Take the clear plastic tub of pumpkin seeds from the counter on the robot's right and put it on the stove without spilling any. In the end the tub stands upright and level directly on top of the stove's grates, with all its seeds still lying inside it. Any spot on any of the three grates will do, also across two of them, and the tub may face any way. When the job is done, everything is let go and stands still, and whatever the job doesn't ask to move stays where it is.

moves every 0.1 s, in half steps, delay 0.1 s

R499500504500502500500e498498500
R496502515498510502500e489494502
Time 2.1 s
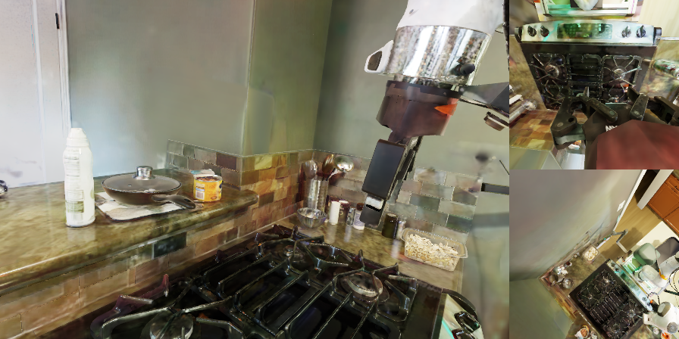C512 R541533337493599515439508421088e655475279

R493502533495522503500e479488505
R489504557493536507500e464480508
R483504584491550509500e449472514
R481506608488564510500e433464524
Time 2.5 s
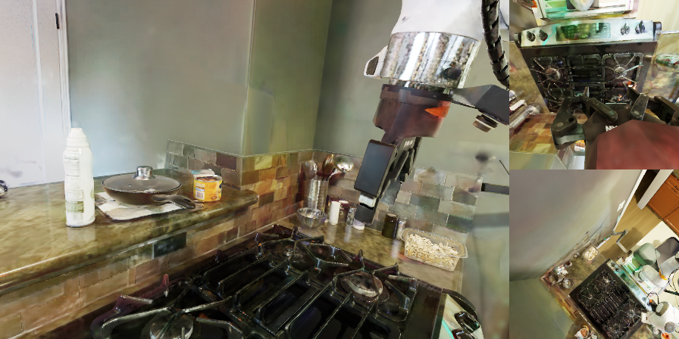C512 R541534341493599514431505427088e653474280

R481508631486576512500e422458534
R486512652486588512500e412454545
R495520671484598512500e404454558
R510526690484608512500e400456569
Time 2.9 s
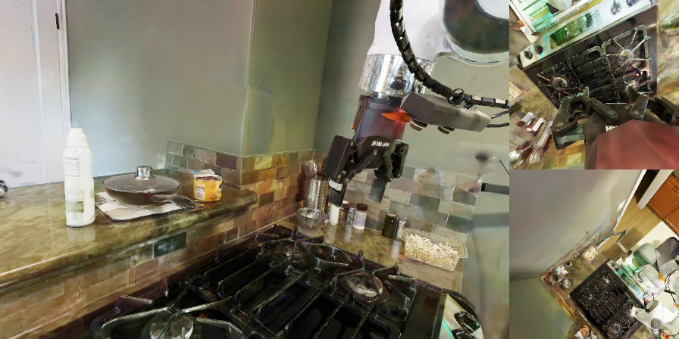C512 R541537358491599511410496457088e645469283

R528534707484616512500e400458581
R550542721484622510500e402464594
R573552726484628510500e406470605
R599560730487632508500e415478614
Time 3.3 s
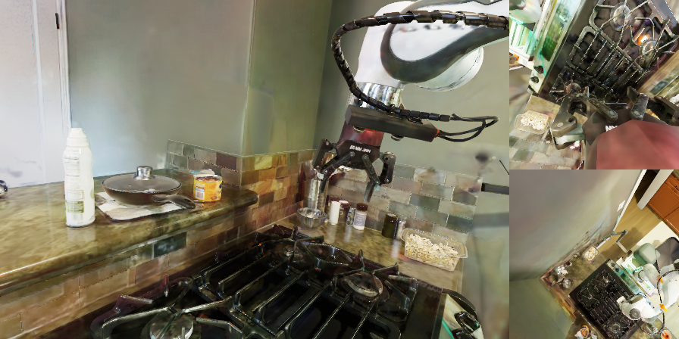C512 R547543387490599508402489514088e632464292

R626570729487634506500e424486622
R651576721489634504500e435494627
R675582708491634503500e447502629
R627558646494594501500e464504598
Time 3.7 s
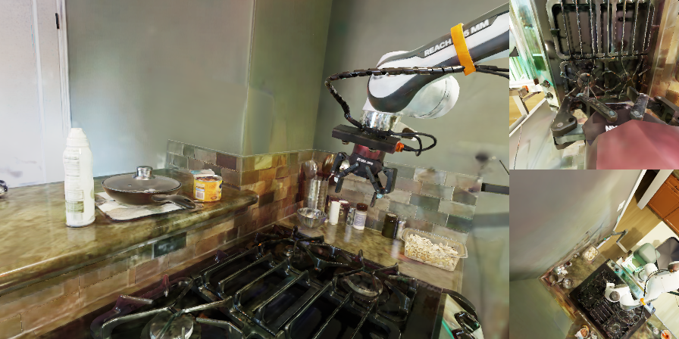C512 R564552415490599507427488567088e623462305

R639560633494594499500e474510597
R654562626496598497500e483514596
R690570628498610498500e490520604
R722580620499612496500e497524609
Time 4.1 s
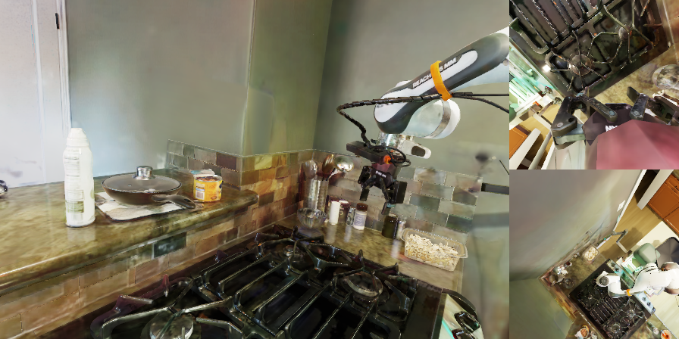C512 R591565438493599508477491597088e619463321

R729582603497608493500e503528608
R716578583499600494500e508532601
R694570565499590492500e512532589
R668560549501578492500e514530577
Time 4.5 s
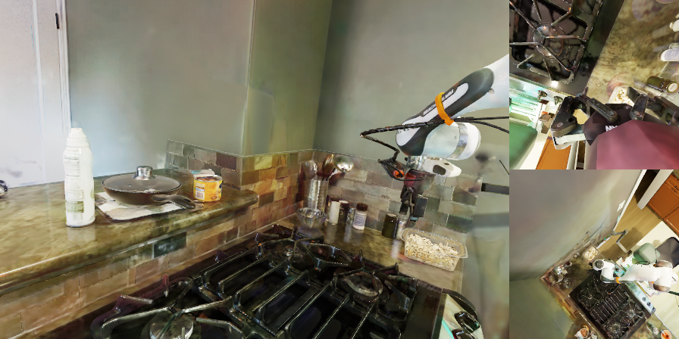C512 R625577450500600508530493595088e620466334

R640548536501564492500e514526563
R609534529501550494500e513522549
R573518522501534494500e509516534
R542506519503520496500e505510521
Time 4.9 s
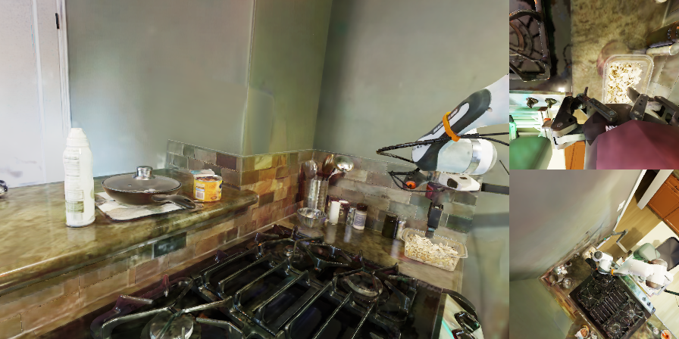C512 R645585453504600507556492582088e622469342

R520498517503512496500
R510494516503506496500
R506492513
R506494513
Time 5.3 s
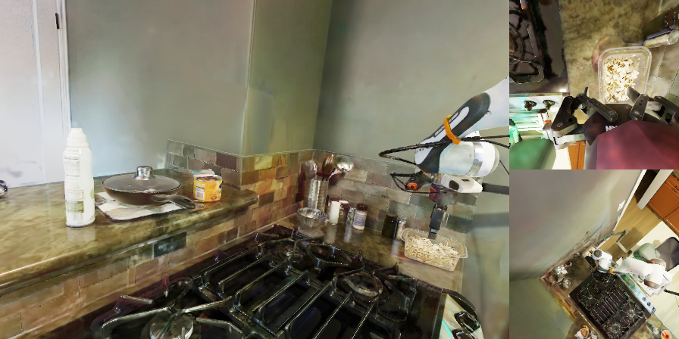C512 R649587454505600506562492578088e622470344

R506494511
R507496509
R505498507
R503500505
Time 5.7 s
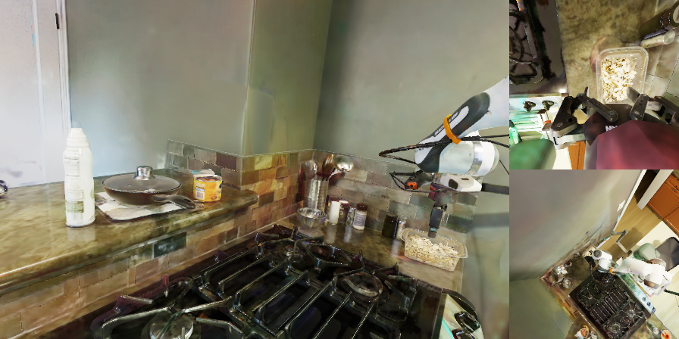C512 R650586456506600507563491577088e622470345

hold
hold
hold
hold
